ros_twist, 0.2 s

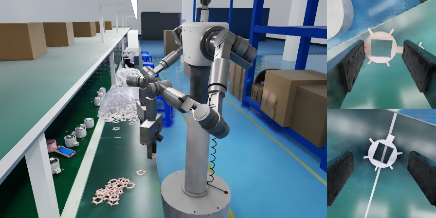R 371 54 27, 1 0 -100, -15 99 -1, 63. L 380 392 73, 0 0 -100, 52 86 0, 43. Base. Camera 541 1381 663, -20 -92 -34, -98 21 0

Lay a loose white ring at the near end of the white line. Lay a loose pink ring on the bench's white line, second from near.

right_twist: {linear: {x: 0.058, y: -0.045, z: 0.187}, angular: {x: 0.02, y: 0.00, z: 0.01}}
right_gripper: {position: 0.063}
left_twist: {linear: {x: 0.000, y: 0.000, z: 0.000}, angular: {x: 0.00, y: 0.00, z: 0.00}}
left_gripper: {position: 0.039}
cmd_vel: {linear: {x: 0.000, y: 0.000}, angular: {z: 0.00}}
